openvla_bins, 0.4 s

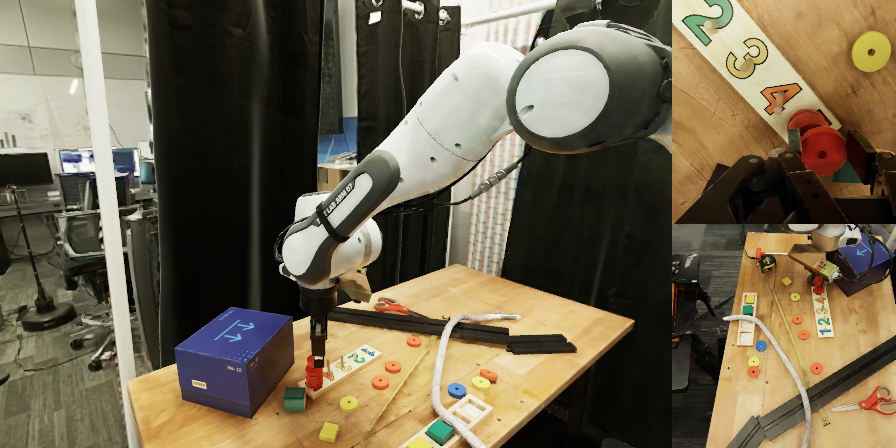R -33 276 775, 3 97 23, 2 23 -97, 35. Camera 537, -2 -97 -24

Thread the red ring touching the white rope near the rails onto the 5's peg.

126 131 131 128 128 128 77
